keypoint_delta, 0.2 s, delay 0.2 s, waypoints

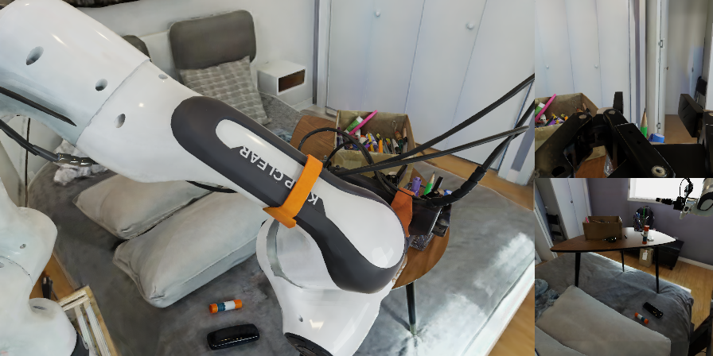R 248 356 489, 60 -12 79, 80 3 -60, 50. Camera 575, -1 58 81, 100 2 0

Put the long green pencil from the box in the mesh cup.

done
